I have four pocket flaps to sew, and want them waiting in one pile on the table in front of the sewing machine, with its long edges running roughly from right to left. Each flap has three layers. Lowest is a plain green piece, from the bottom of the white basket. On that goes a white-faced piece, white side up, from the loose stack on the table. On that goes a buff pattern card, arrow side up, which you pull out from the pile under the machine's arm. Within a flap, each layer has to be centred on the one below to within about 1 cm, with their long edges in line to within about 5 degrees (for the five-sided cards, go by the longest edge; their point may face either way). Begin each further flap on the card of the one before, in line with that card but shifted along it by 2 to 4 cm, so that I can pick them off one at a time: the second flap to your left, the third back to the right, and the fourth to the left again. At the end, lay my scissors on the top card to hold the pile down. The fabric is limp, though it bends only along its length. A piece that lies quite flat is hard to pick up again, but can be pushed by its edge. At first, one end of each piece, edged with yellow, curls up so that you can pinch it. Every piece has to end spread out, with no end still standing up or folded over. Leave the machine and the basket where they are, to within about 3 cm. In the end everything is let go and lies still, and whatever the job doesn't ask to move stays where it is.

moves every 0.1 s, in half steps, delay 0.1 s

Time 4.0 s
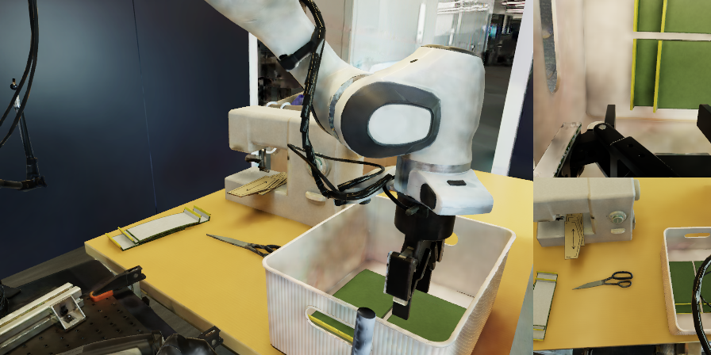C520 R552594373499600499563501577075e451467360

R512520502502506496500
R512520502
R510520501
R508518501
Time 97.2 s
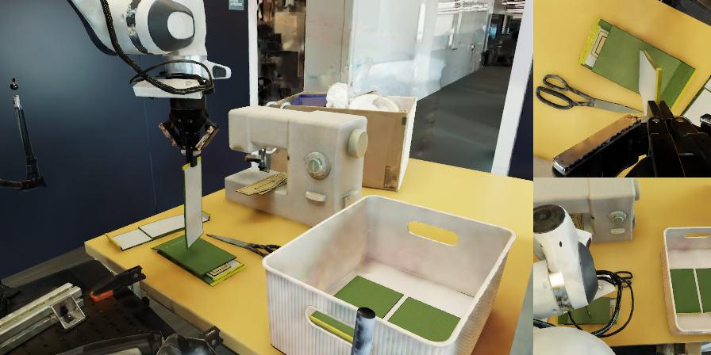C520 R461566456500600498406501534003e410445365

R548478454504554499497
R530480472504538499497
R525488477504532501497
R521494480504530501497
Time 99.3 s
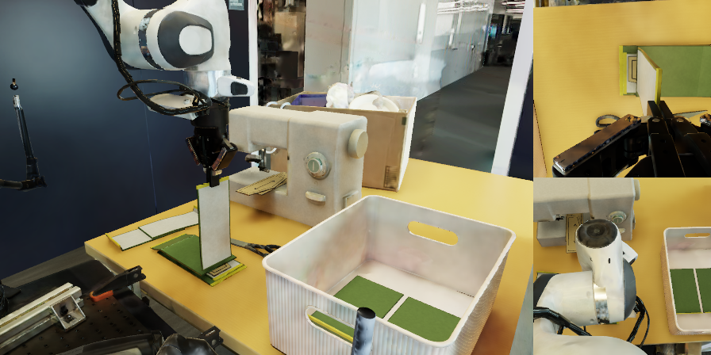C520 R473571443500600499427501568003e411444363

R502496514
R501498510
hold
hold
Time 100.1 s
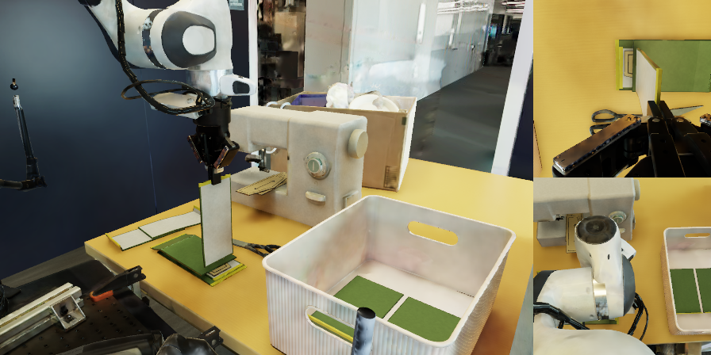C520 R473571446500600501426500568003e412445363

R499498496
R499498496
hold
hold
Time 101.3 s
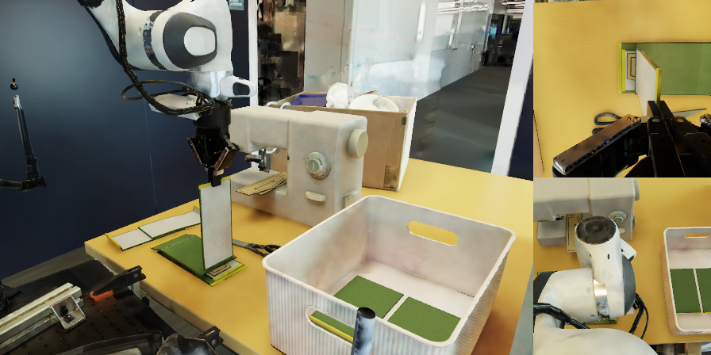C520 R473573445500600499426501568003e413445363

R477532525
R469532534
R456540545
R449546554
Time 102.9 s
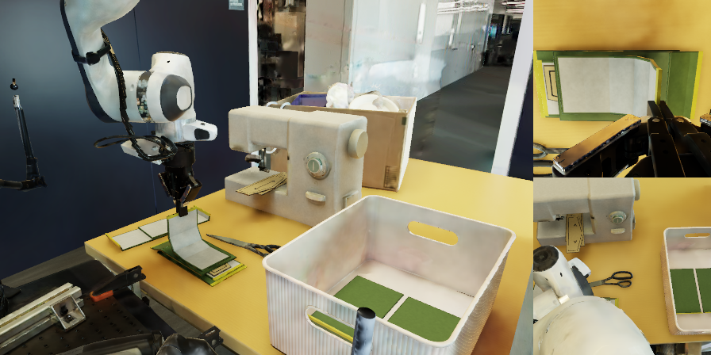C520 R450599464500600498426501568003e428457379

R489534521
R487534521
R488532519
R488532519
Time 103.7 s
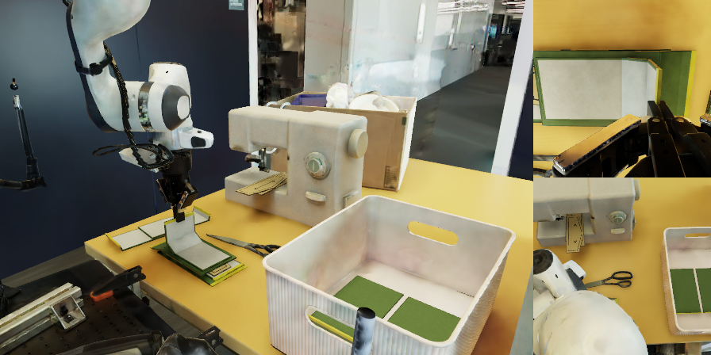C520 R448603467500600498426501568003e430460383

R497518508
R497516508
R497516508
R495516505
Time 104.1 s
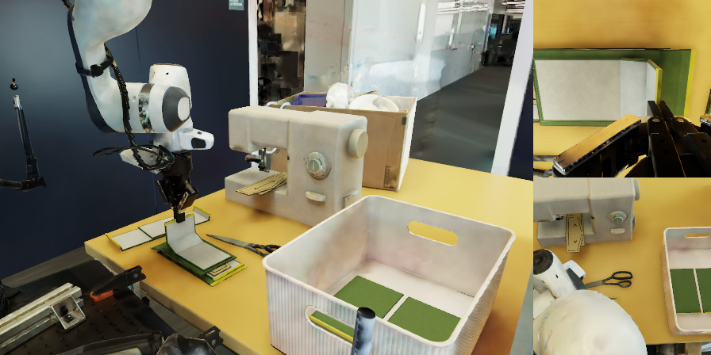C520 R448604468500600499426500568003e430460383

R496512503
R498506502
hold
hold
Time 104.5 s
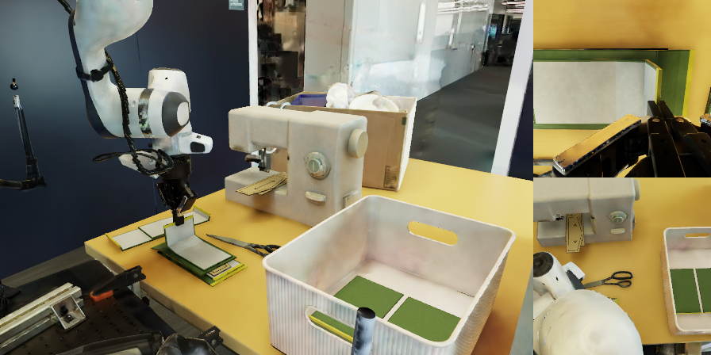C520 R447606468500600500426500568003e430461384

hold
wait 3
R498496500500500500540
R496492501500500500540
R484470514500500500540
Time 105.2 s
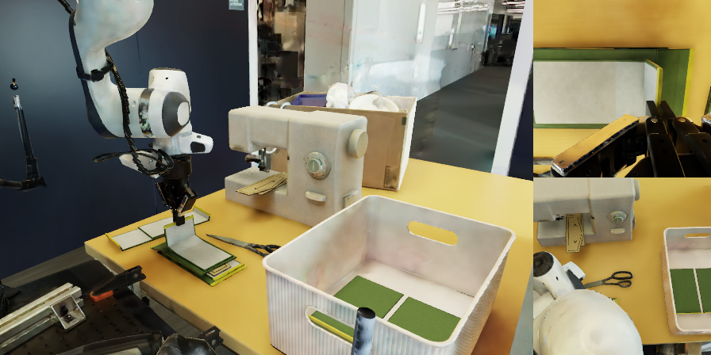C520 R447606469500600500426500568015e430461384

R471448525500500500540
R493440537503500494540
R519436543505498491540
R541442541507498489532
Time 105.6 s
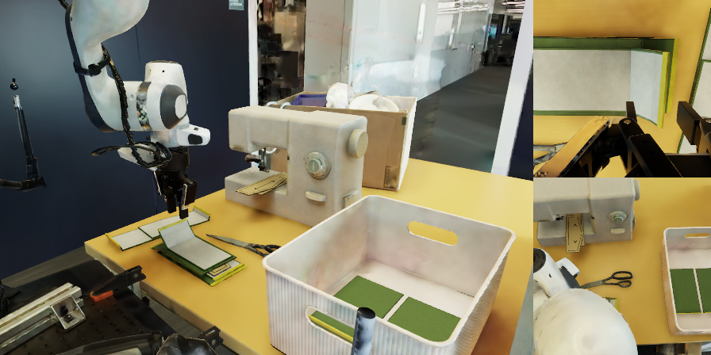C520 R447600475502600504426499567052e429460384

R559452542510498487523
R569462543510496485514
R569468545512494485505
R570476553514494486500
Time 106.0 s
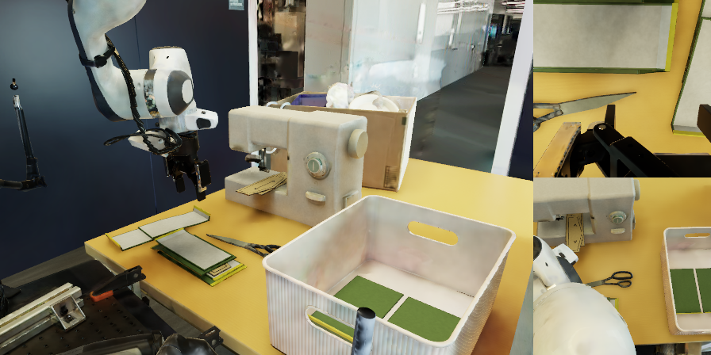C520 R456593483509599510425500567075e428460384

R569484559516494488500
R567492561514494488500
R567502563514494488500
R563508560513494490500
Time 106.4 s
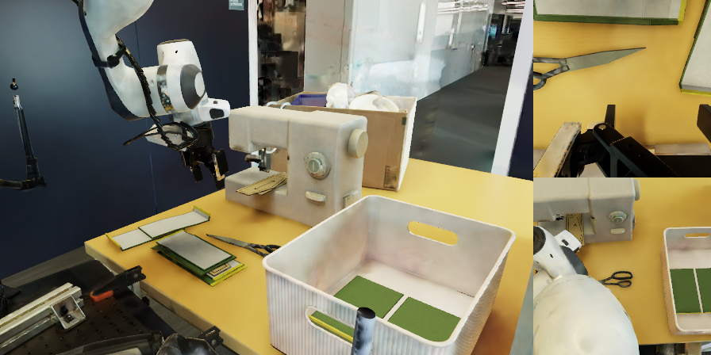C520 R467589490517597518424501565075e429461386

R557510556513494492500
R548512548511496493500
R536510537507498495500
R528510530506498497500
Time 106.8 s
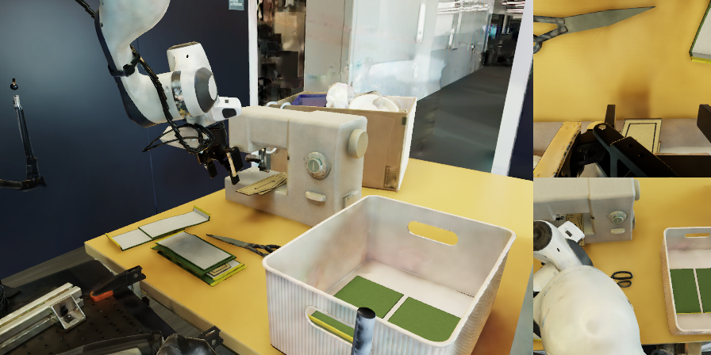C520 R475589497520595524423501563075e431465389

R523508527504498497500
R523508525504498497500
R522508521504498497500
R520508519
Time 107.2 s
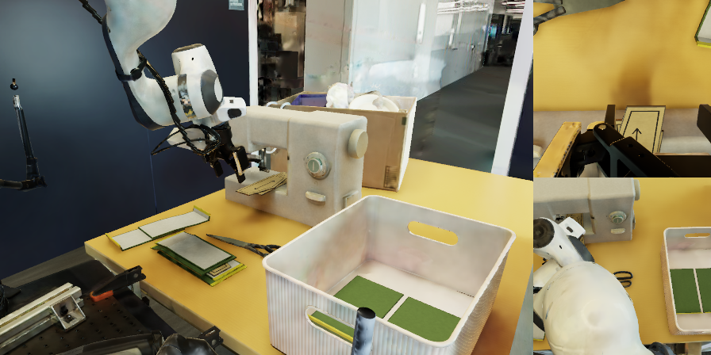C520 R477589500522594526422501563075e432467391

R520508517504498497500
R520508517
R516508516
R513508512
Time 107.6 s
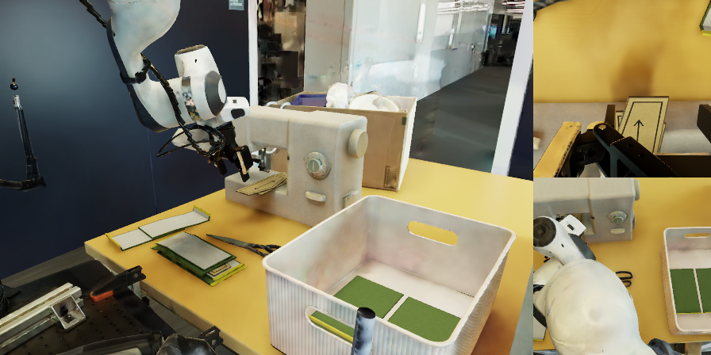C520 R480589502523593528422501563075e433468392

R507508509
R505508505
R504508502
R504508502
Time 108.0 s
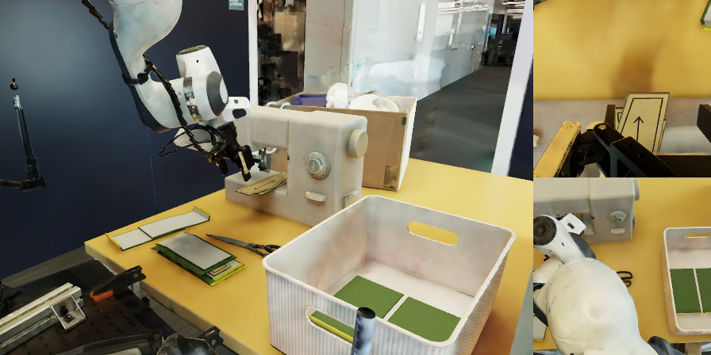C520 R480589503523593528422500563075e433469392

R504508501
R504508501
R504506502
hold
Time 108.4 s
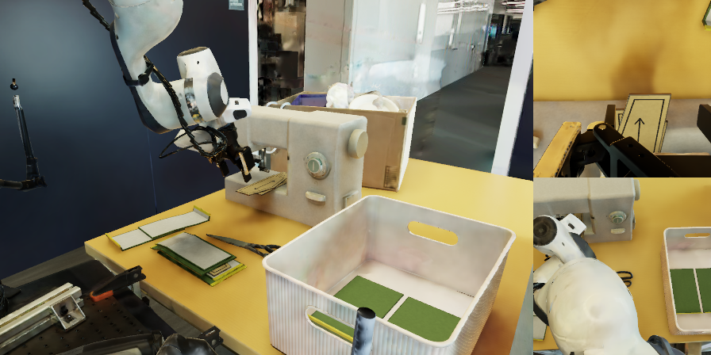C520 R481590503523593528422501563075e434470392

hold
hold
hold
hold
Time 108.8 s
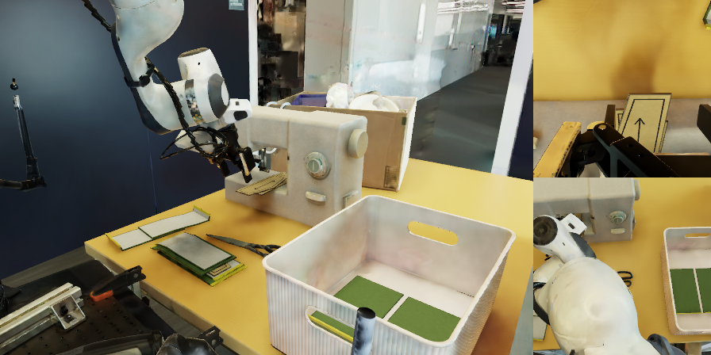C520 R481591504523593528422500563075e434470393

hold
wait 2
R505516505
R511532511
R510534513
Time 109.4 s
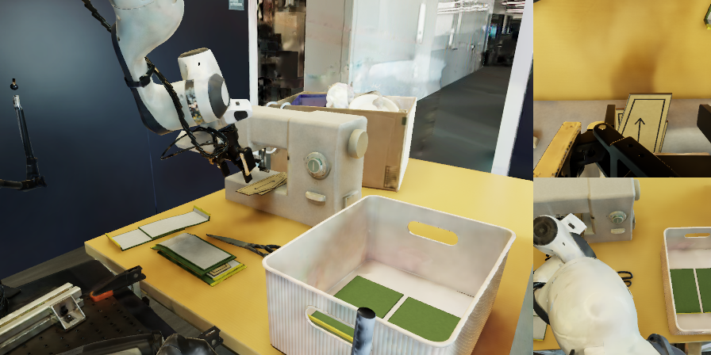C520 R481592504523593528422501562075e434471393

R512538520
R511536522
R513532522
R512528520
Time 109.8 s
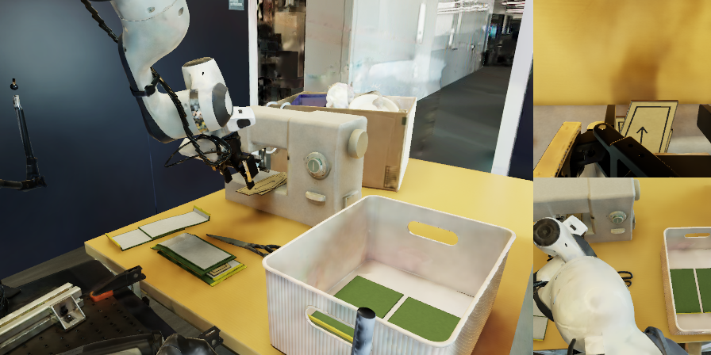C520 R483597506523593528422501562075e436475396

R510520515
R508516513
R509514511
R509516511
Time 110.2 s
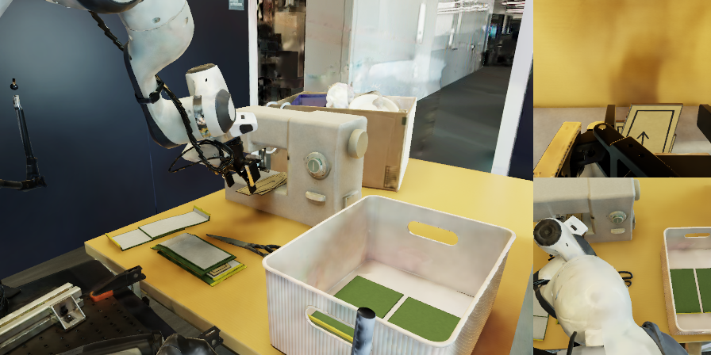C520 R484600507523593528422501562075e437478398

R508518513
R507516511
R505510509
R503506506
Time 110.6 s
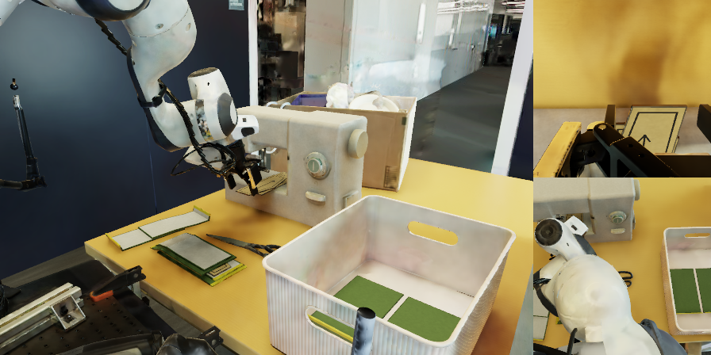C520 R485602508523593528422501562075e437480399

R503502504
R501500504
R502500502
hold
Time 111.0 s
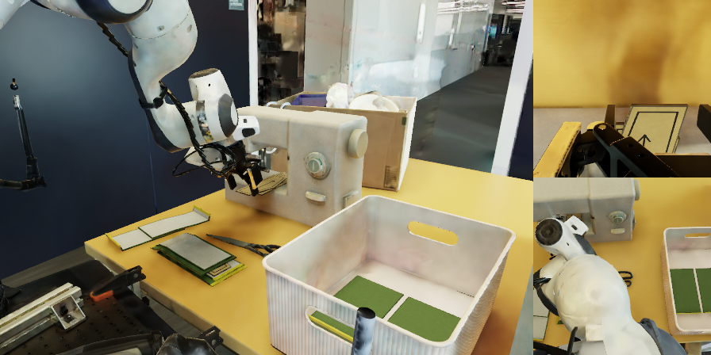C520 R485602509523593528422501562075e437480399

hold
hold
R500502500502500500460
R500502500502500500460
R500500500502500500460
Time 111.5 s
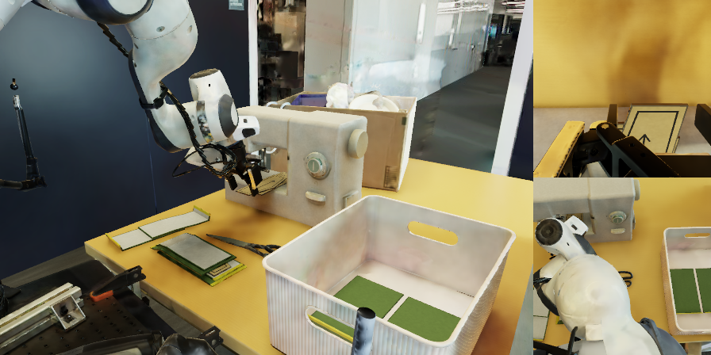C520 R485602509523593529422500562062e437481399

R500500498500500500460
R498500498500500500460
R498500498500500500460
R498500498500500500460
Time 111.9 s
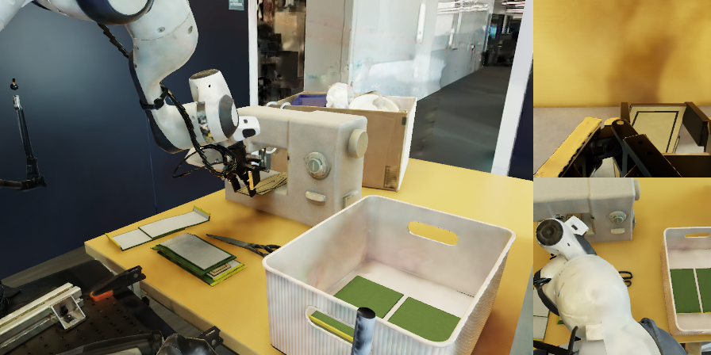C520 R485602509523593529421500562053e437481399

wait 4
R493490491
R486482482
R467482458
R450480433
R442480418
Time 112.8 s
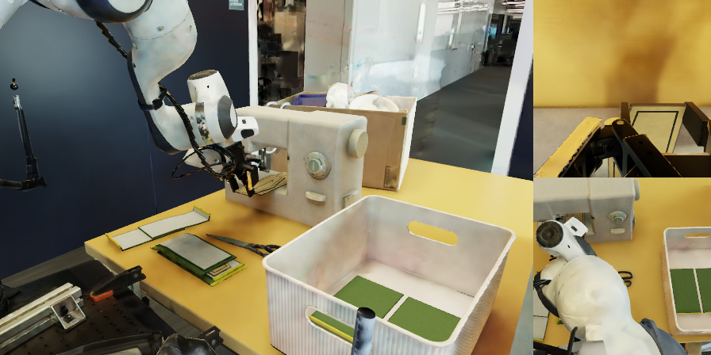C520 R483602507523592531420500560052e436478398

R435478407498508500490
R430478402498512500490
R428476400498514500490
R431478411498528500490
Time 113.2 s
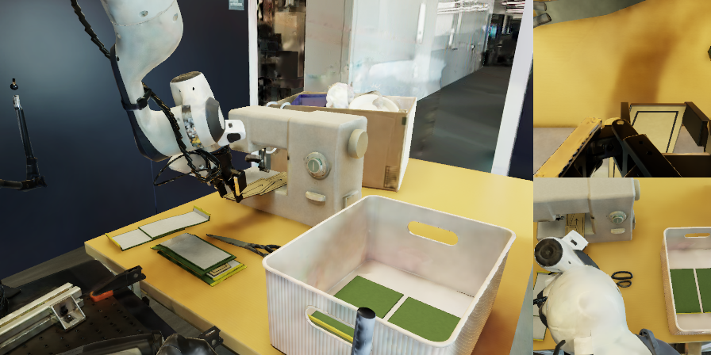C520 R474602497523592530422500562052e431471396

R437480422498542500490
R445484441498552500490
R451486457500558502490
R460490465498560502490
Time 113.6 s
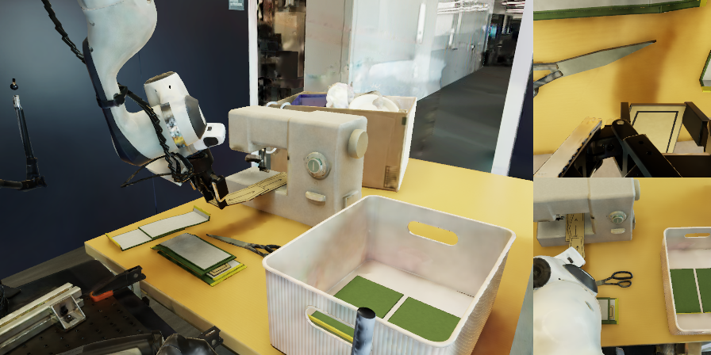C520 R466602489528593525436499577052e421466397

R468492466496560499490
R472492466496562499490
R470494466498562500490
R468496466498564502490
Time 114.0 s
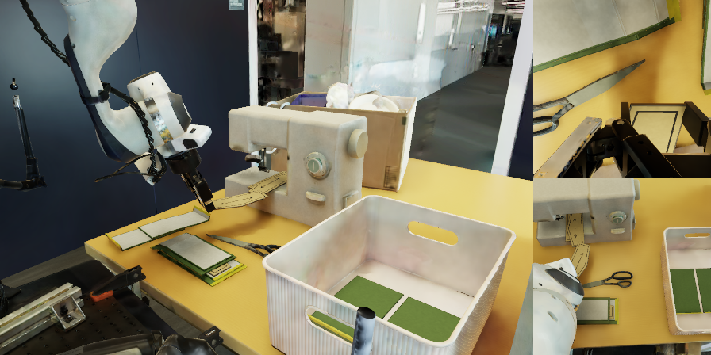C520 R461603487534593516460499591052e414464399

R468496466498564502490
R468496466498564502490
R468494470498562502490
R467494472498562502490
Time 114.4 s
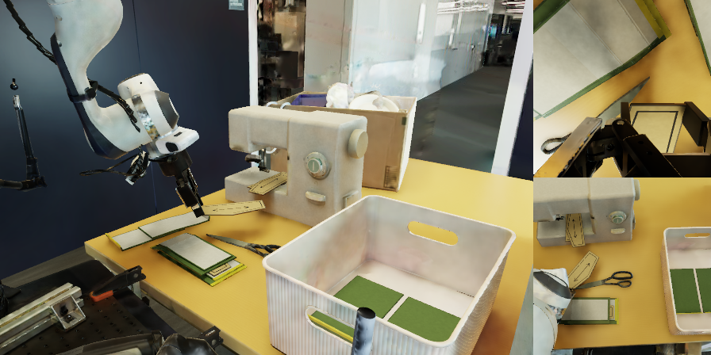C520 R457605483536593505488499599052e410464400

R467494476498562502490
R467494478498562502490
R466496480498562502490
R464498479498562502490
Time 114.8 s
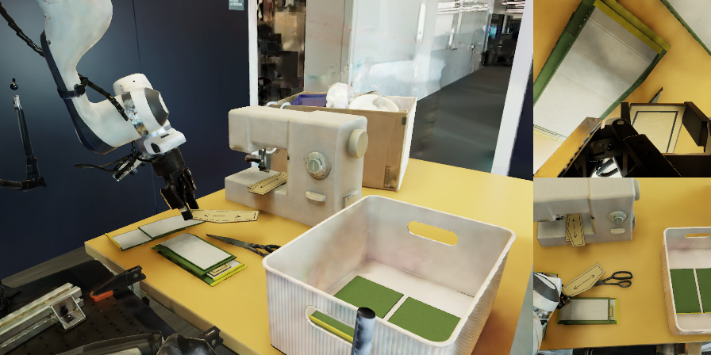C520 R453605480535593495517499599052e406464401

R464502479496562501490
R464504481496562501490
R464508483496562501490
R464512485498562502490
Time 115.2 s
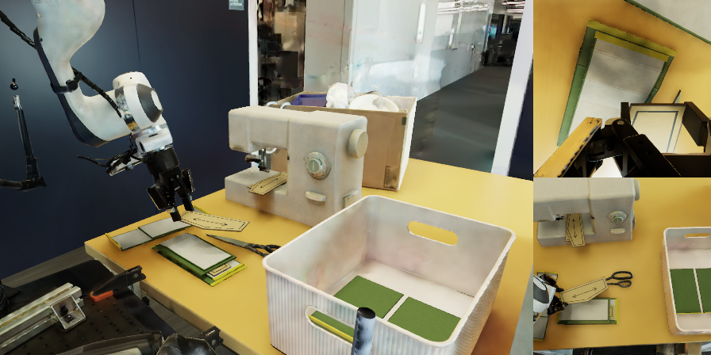C520 R448605477532594485545499589052e404465402

R462516485498562502490
R469528488498546502490
R477536493496532501490
R482540496496520501490
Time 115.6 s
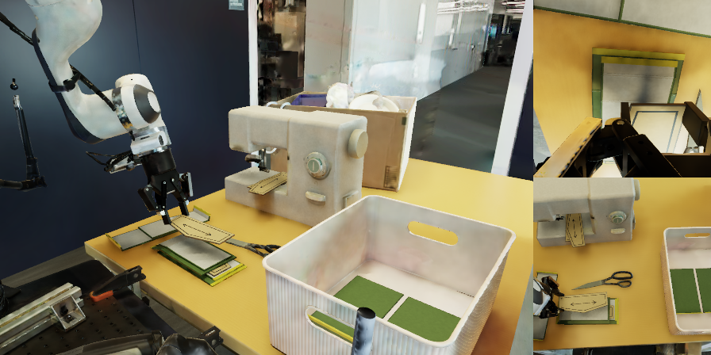C520 R445608475528594479564498577052e403466404

R486538498496516501490
R486532500496512501490
R485520504498510502490
R485516504498508504490
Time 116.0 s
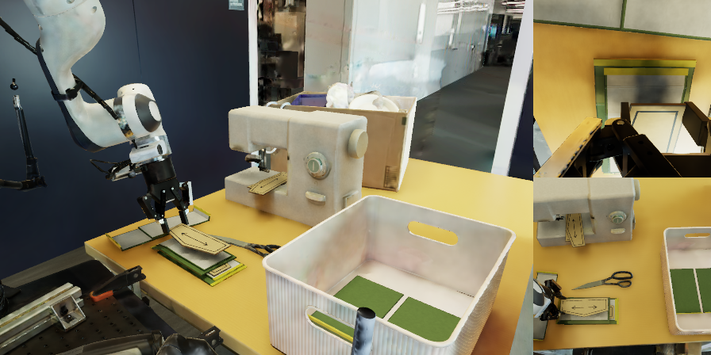C520 R445613474528593477567499575052e403469407

R487516504499508504490
R487520504499508504490
R487524504499506504490
R487520506500506502490
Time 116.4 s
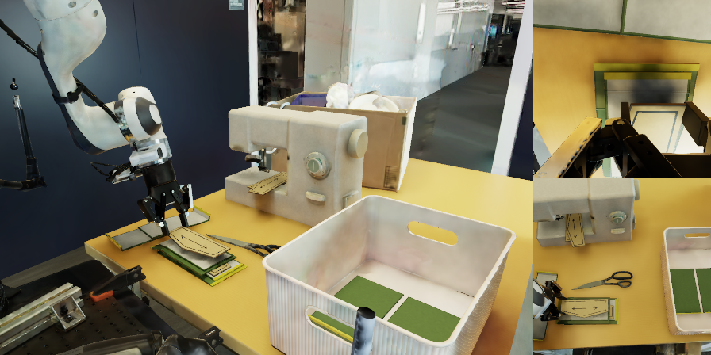C520 R445615474527593477567499574052e403470408

R487516506500506502490
R487510506500506502490
R487506506500506502490
R489504507500506502490
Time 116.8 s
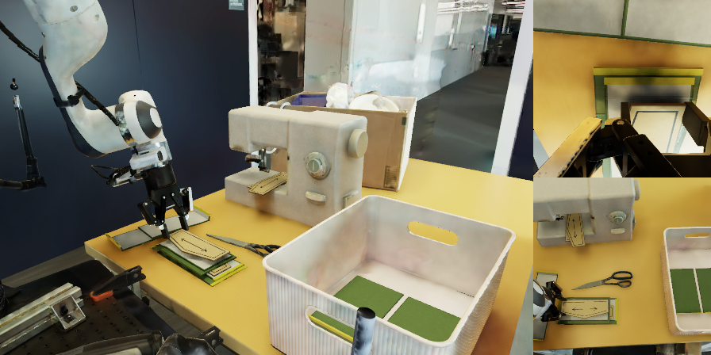C520 R444616474527593476567499574052e403472409

R489504505
R492504501
R496502498
hold
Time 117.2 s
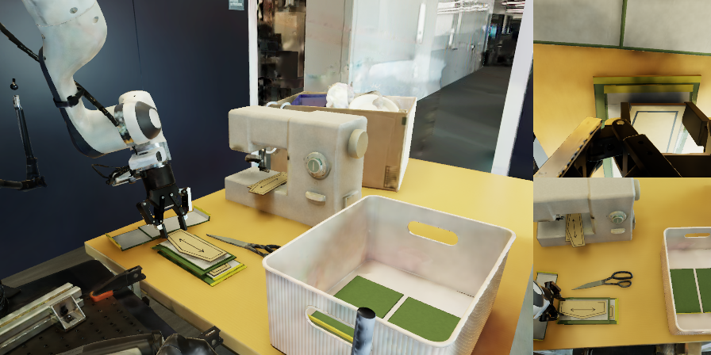C520 R443617475526594476569499573052e403472409

R501498496
R501496496
hold
hold
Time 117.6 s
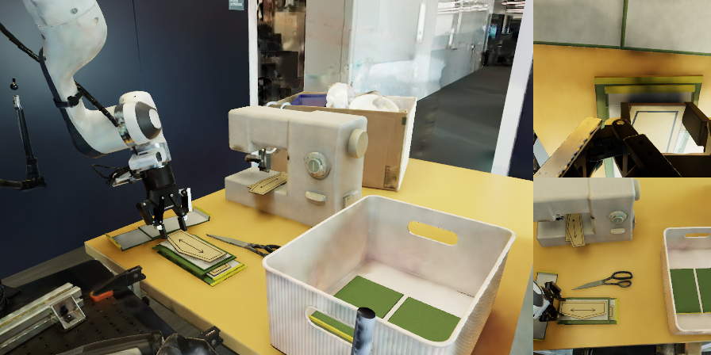C520 R443617475526593476569500572052e403472409

hold
hold
R500498500500500502515
R500496500500500502515
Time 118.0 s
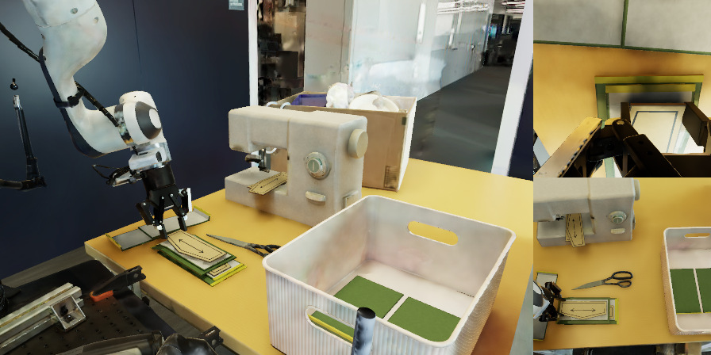C520 R443617475526593475569500572052e403472409

R500494500500500502515
R500492500500498500509
R500468500
R498444498
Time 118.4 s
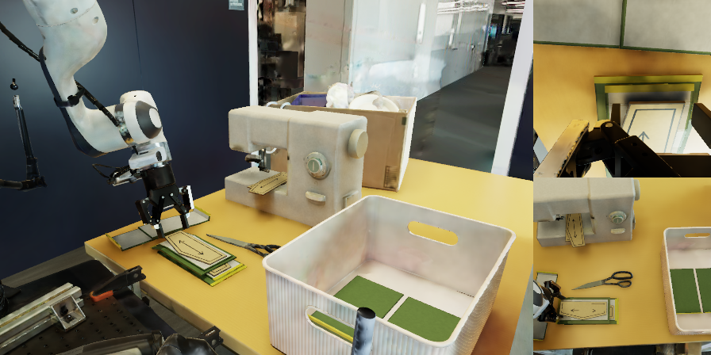C520 R443616475526593475570500572067e403471409

R519434478502498502500
R536432458503498504500
R550438438503496508500
R558446423503496510500
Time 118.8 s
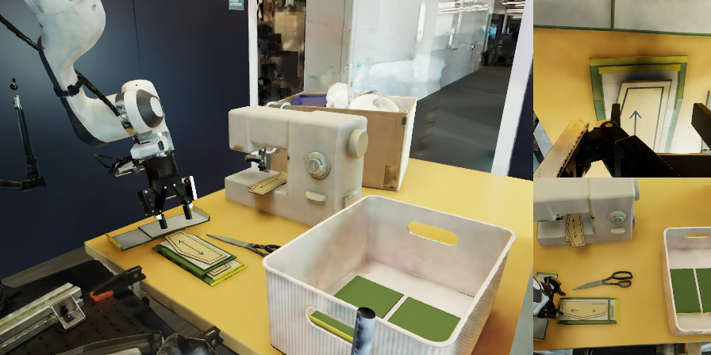C520 R448608473526593475570499571067e404467405

R559448419505496511500
R554452422507494511500
R549452428507494511500
R547452429509492511500
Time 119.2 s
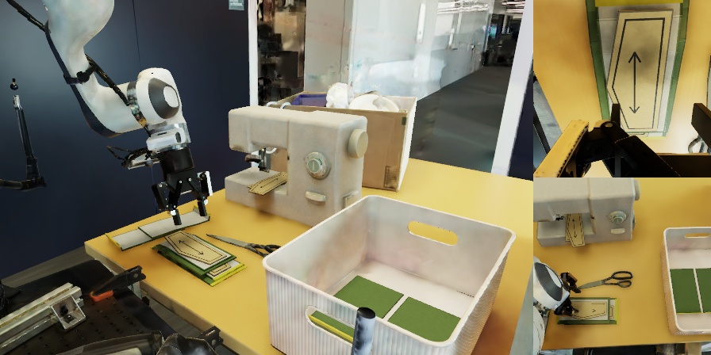C520 R459602463523594475571502570067e408461398

R547452431509492509500
R549452432509492509500
R549452432509494509500
R547454433509494509500
